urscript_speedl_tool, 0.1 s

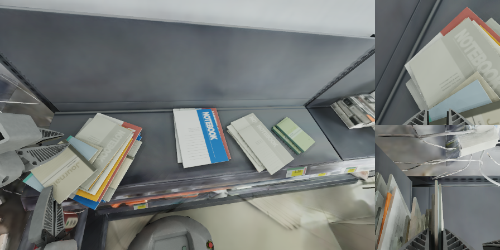R -283 437 49, -41 6 91, -2 -100 5, 10. L -264 358 153, 2 83 55, 54 45 -71, 18. Base. Camera 531, 11 84 53, 99 -13 0

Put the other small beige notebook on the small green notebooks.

speedl(in_tool([0.001, 0.061, -0.001, -0.22, 0.03, 0.00]), a=5) # right
rq_move(255) # right
speedl(in_tool([0.000, 0.000, 0.000, 0.00, 0.00, 0.00]), a=5) # left
rq_move(217) # left
set_base([0.000, 0.000, 0.00])
